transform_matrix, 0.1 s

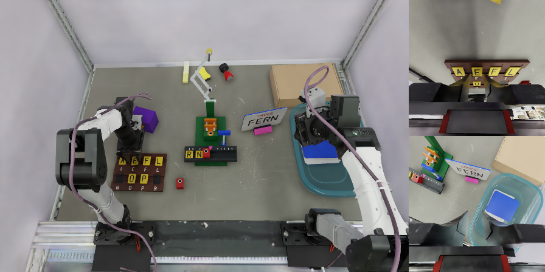R 272 -265 200, 64 31 -70, 44 -90 0, 39. L 267 308 28, 1 0 -100, -2 -100 0, 35. Camera -167 8 959, 49 4 -87, 1 -100 -4
right matrix: 0.634 0.437 0.638 0.272 0.308 -0.900 0.310 -0.265 0.709 0.000 -0.705 0.200; gripper: 0.039
left matrix: 1.000 -0.015 0.012 0.267 -0.015 -1.000 -0.003 0.308 0.012 0.003 -1.000 0.028; gripper: 0.035

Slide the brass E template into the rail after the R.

right matrix: 0.634 0.437 0.638 0.272 0.308 -0.899 0.311 -0.265 0.710 0.000 -0.704 0.200; gripper: 0.040
left matrix: 1.000 0.003 0.009 0.269 0.003 -1.000 -0.001 0.307 0.009 0.001 -1.000 0.021
